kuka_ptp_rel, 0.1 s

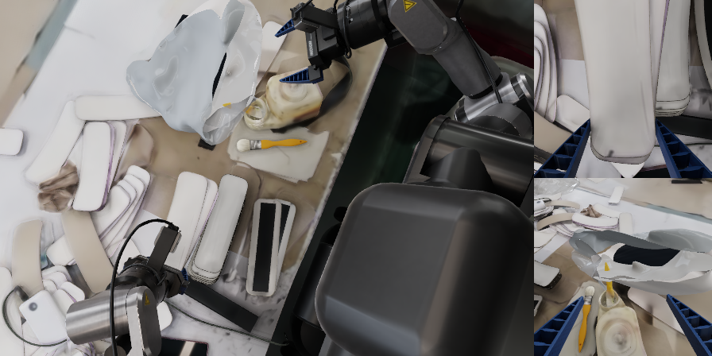R joints 19 -42 -44 -118 93 -72 48, 331 -401 258, 70 36 -62, 47 -88 2, 101. L joints -57 48 -54 -94 -107 -73 -54, 399 110 127, 7 -27 -96, -100 -5 -6, 73. Camera 199 1 1037, 8 -18 -98, -92 -39 0

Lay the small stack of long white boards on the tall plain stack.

R: PTP_REL {A1 0.39, A2 -0.99, A3 0.16, A4 -0.13, A5 -0.72, A6 -0.36, A7 -0.74}
L: PTP_REL {A1 -0.53, A2 0.82, A3 -1.74, A4 -1.14, A5 -0.07, A6 1.40, A7 -1.80}
L: GRIP(32.7)
